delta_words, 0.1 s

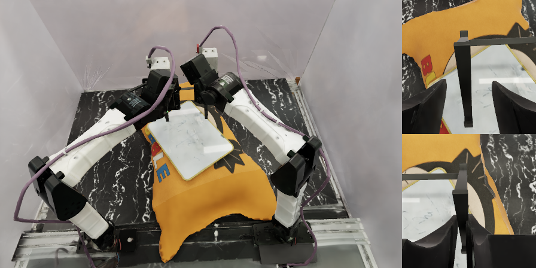R 0 567 560, -4 56 83, 100 0 5, 10. L -135 574 547, -4 46 89, 100 0 4, 51. Camera 882, -2 82 57, 100 3 0

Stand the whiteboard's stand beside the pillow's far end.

R right 0 tipaway 0 close 10 L down 2 away 4 cw 1 close 1
